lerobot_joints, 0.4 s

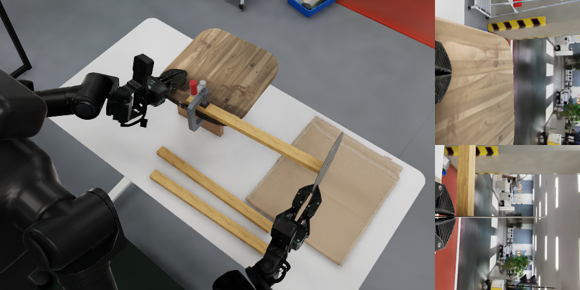R joints 16 -30 -15 -91 -33 -14 20, 509 -447 210, 99 12 2, 12 -99 2, 2. L joints -28 28 -48 -109 52 23 57, 590 76 210, 94 0 -33, 0 -100 1, 0. Camera -68 -611 1270, 41 35 -84, 64 -77 -1
{"right_j1.pos": 15.8, "right_j2.pos": -29.8, "right_j3.pos": -14.9, "right_j4.pos": -91.1, "right_j5.pos": -33.3, "right_j6.pos": -13.9, "right_j7.pos": 19.7, "right_grip.pos": 2, "left_j1.pos": -28.3, "left_j2.pos": 28.1, "left_j3.pos": -48.3, "left_j4.pos": -109.0, "left_j5.pos": 52.3, "left_j6.pos": 22.8, "left_j7.pos": 57.4, "left_grip.pos": 0}

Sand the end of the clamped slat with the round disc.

{"right_j1.pos": 12.7, "right_j2.pos": -27.7, "right_j3.pos": -13.1, "right_j4.pos": -83.8, "right_j5.pos": -31.2, "right_j6.pos": -19.0, "right_j7.pos": 22.2, "right_grip.pos": 0, "left_j1.pos": -28.3, "left_j2.pos": 28.2, "left_j3.pos": -48.3, "left_j4.pos": -109.1, "left_j5.pos": 52.7, "left_j6.pos": 23.3, "left_j7.pos": 57.4, "left_grip.pos": 0}
